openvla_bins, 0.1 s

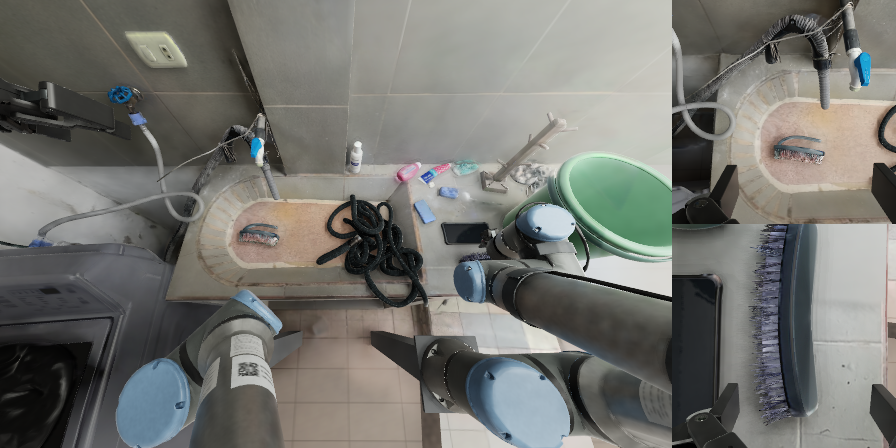R 481 118 670, 26 40 88, 2 91 -41, 87. L -357 -136 318, 2 -5 100, 100 -2 -2, 87. Camera 750, 0 -41 -91

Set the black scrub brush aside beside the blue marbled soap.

131 128 129 128 128 128 253 128 128 128 128 128 128 254
